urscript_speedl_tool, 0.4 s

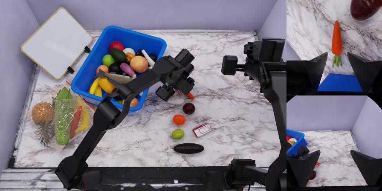R 358 667 517, 3 63 77, 100 0 -4, 86. L 153 884 558, 28 91 30, -63 41 -65, 53. Camera 948, 0 87 49, 100 0 0

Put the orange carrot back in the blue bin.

speedl(in_tool([0.000, 0.000, 0.000, 0.00, 0.00, 0.00]), a=5) # right
rq_move(0) # right
speedl(in_tool([-0.003, 0.002, 0.079, -0.01, 0.00, 0.00]), a=5) # left
rq_move(97) # left
